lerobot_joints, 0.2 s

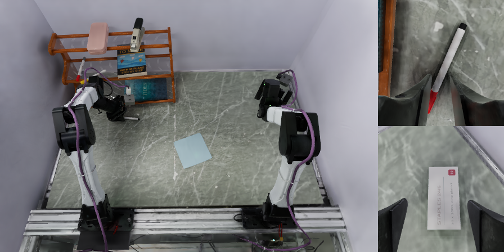R joints -3 118 69 21 27 14, 531 -403 78, 76 -50 -42, -55 -84 0, 83. L joints 9 132 101 -52 35 83, 465 305 19, 18 -56 -81, -97 -25 -4, 30. Camera -135 4 952, 50 -1 -86, -1 -100 1
{"right_j1.pos": -2.9, "right_j2.pos": 118.5, "right_j3.pos": 68.7, "right_j4.pos": 21.2, "right_j5.pos": 26.9, "right_j6.pos": 14.1, "right_grip.pos": 91, "left_j1.pos": 9.0, "left_j2.pos": 132.4, "left_j3.pos": 101.0, "left_j4.pos": -52.2, "left_j5.pos": 34.9, "left_j6.pos": 82.8, "left_grip.pos": 33}

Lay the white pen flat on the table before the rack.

{"right_j1.pos": -2.9, "right_j2.pos": 118.5, "right_j3.pos": 68.7, "right_j4.pos": 21.2, "right_j5.pos": 26.9, "right_j6.pos": 14.1, "right_grip.pos": 91, "left_j1.pos": 8.9, "left_j2.pos": 132.4, "left_j3.pos": 101.0, "left_j4.pos": -52.2, "left_j5.pos": 34.9, "left_j6.pos": 82.8, "left_grip.pos": 30}
